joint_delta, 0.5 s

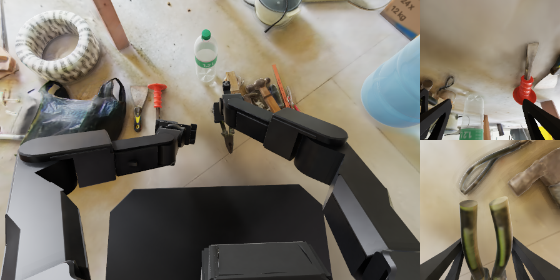R joints -44 6 83 -51 -78 -42 49, 457 -58 83, 8 0 -100, 4 -100 1, 56. L joints 44 -28 -96 91 -93 -57 17, 402 120 134, 45 -7 -89, 17 99 1, 87. Camera 156 42 951, 24 -4 -97, -4 -100 3

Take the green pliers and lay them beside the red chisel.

R513406433593476415441459 L477605488460524438461501
